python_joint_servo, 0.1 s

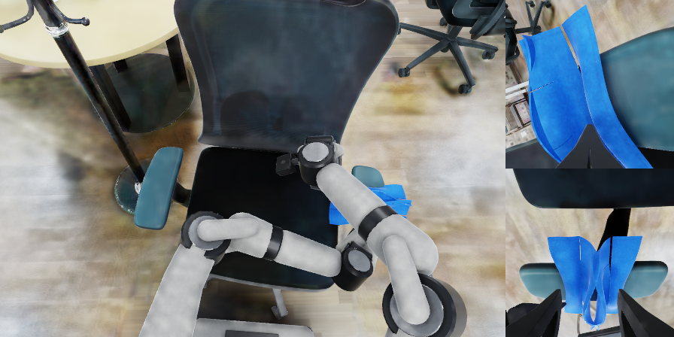R joints -120 27 -103 -81 31 38 -80, 444 -156 338, -3 -27 -96, 100 -5 -1, 41. L joints -86 -10 -80 -99 14 66 -18, 387 -280 272, 63 -39 -68, -55 40 -74, 0. Camera 44 7 1123, 48 2 -88, 7 -100 1
right.servo_j([-2.098, 0.472, -1.790, -1.420, 0.545, 0.666, -1.388])
right.gripper.move(0.041)
left.servo_j([-1.506, -0.169, -1.392, -1.736, 0.244, 1.144, -0.309])
left.gripper.move(0.000)

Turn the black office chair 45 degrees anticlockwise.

right.gripper.move(0.042)
left.servo_j([-1.548, -0.142, -1.354, -1.817, 0.280, 1.207, -0.324])
